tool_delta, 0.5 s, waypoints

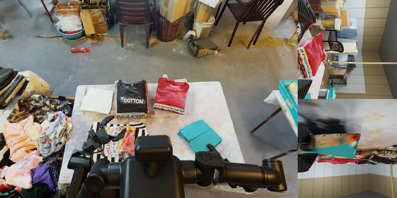R 416 1216 357, -48 15 86, -7 -99 13, 20. L -155 1022 461, 70 0 71, 71 0 -70, 108. Camera 1276, 1 86 52, 100 -1 0

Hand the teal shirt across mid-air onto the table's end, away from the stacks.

R501487492502500500480 L500500500500500500500
